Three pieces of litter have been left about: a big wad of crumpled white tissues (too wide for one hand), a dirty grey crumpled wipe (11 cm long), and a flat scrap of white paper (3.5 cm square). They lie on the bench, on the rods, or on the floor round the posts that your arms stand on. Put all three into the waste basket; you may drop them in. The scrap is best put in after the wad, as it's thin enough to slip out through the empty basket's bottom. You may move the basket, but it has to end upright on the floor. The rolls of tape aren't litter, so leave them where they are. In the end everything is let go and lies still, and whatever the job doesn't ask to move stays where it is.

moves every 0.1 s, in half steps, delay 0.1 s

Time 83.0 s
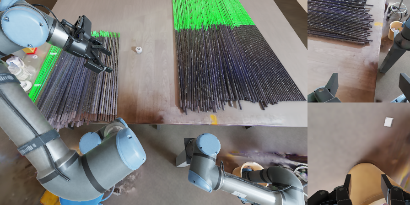C562 R687880234503598519473482595046 L457613358563577511517500401087

R408664613478408497500
R396648598478410499500
R393628580478416499500
R401602559482428499500
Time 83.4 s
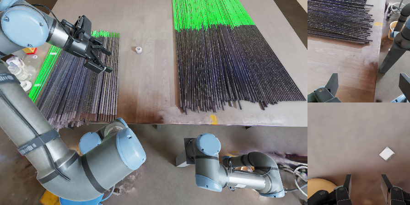C562 R671909253498600506425495566046 L457613358563577511517500401087

R418576540486446499500
R445546521492466500500
R473520509496484500500
R490506501
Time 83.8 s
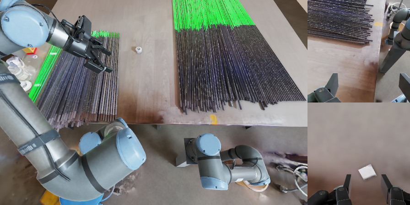C562 R658921260499600497408500539046 L457613358563577511517500401087

hold
hold
R496502500
R496502500
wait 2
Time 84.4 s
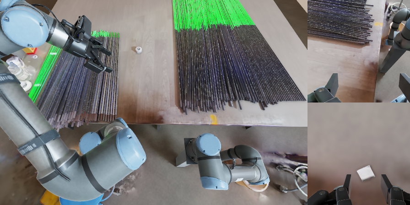C562 R657922260499600497407500538046 L457613358563577511517500401087

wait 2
R498506502498500502500
R494522504492498508500
R486542505481494513500
R480560507471490518500
R476568507463484520500
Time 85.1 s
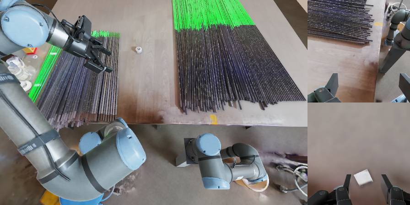C562 R656927261493599489407498536046 L457613358563577511517500401087

R478568505455480522500
R482560501449476519500
R492548500443472515500
R502534500441466509500
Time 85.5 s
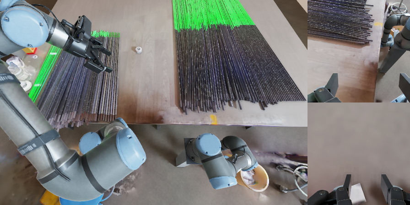C562 R652938262485590459403494524046 L457613358563577511517500401087

R514520505444462503500
R524506509448462499500
R529498516454464495500
R529492518462466494500
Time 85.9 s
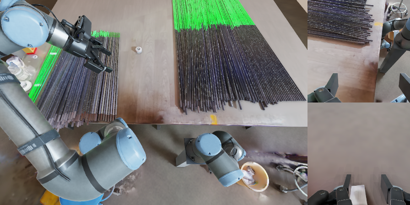C562 R655942263497570428400498502046 L457613358563577511517500401087

R525490517472472494500
R515492513484482497500
R508496506492494498500
hold
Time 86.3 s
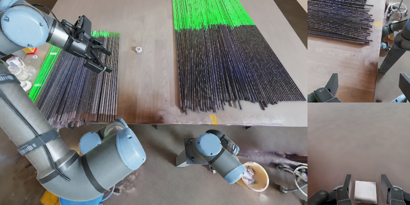C562 R659940266511557419401500487046 L457613358563577511517500401087

hold
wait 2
R500502500
R500504500
R500506500
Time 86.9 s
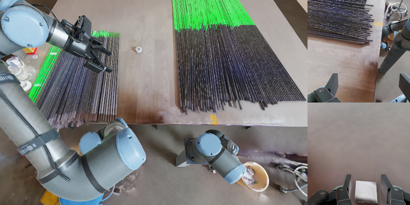C562 R659940266511556418401500487046 L457613358563577511517500401087

R500504500
R498504500
R500504500
R500506500
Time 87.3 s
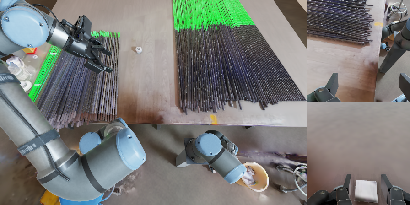C562 R659941266511556418401500487046 L457613358563577511517500401087

R500504500
R498504498
R500504500
R500506500
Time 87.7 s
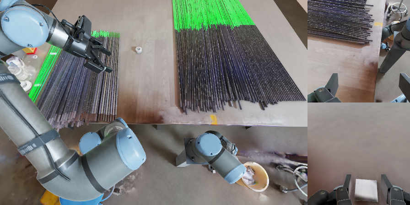C562 R659942266511556418401500487046 L457613358563577511517500401087

R500504500
hold
R500502500
R500502500
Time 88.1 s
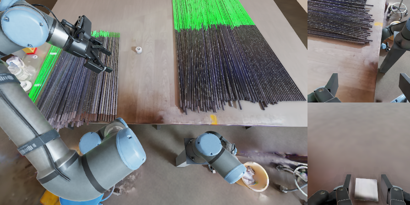C562 R659943266511556418401500487046 L457613358563577511517500401087

R500504500
hold
R498504500
hold
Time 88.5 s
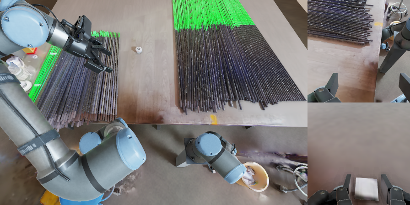C562 R659943266511556418401500487046 L457613358563577511517500401087

R500504500
hold
hold
R500502498
